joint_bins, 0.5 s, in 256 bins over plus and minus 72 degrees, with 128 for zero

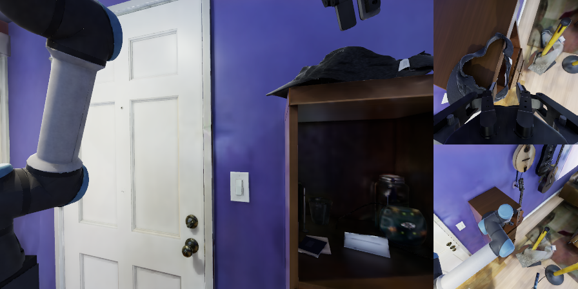R joints -207 -66 49 -85 -69 -22, 717 -121 478, 34 22 -91, 0 -97 -24, 38. Camera 521 -403 293, -1 100 -1, 100 1 -1

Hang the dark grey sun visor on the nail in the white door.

131 127 144 108 126 134 113
